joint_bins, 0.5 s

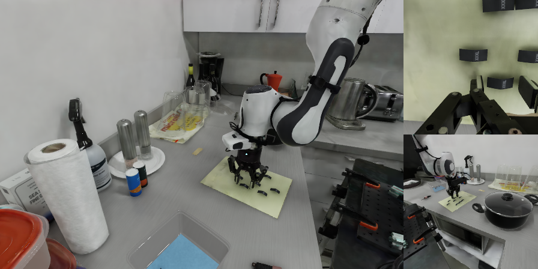R joints -6 33 16 -133 -33 163 -58, 475 136 17, 1 0 -100, -99 -15 -1, 48. Camera 259 645 495, 56 -69 -47, -77 -63 1

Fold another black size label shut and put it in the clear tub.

128 128 128 128 128 128 128 23
